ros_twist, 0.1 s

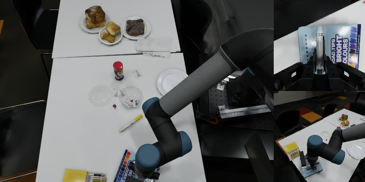R 485 429 66, 2 7 -100, 95 -30 0, 13. Camera 505 546 1060, 3 -46 -89, -100 -7 0

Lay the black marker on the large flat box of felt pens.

twist: {linear: {x: -0.003, y: -0.015, z: -0.024}, angular: {x: 0.00, y: 0.00, z: 0.06}}
gripper: {position: 0.000}
